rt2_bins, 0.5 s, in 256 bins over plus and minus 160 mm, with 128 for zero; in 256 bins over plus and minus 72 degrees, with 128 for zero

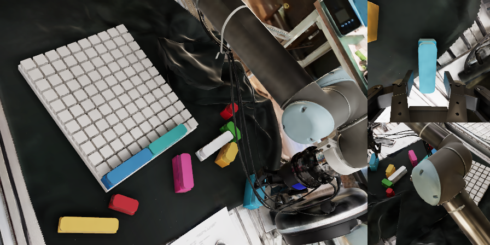R 848 204 79, 7 1 -100, 63 77 5, 50. Camera 775 -386 768, -21 52 -83, 40 82 41

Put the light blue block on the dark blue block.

0 128 128 98 128 132 128 106
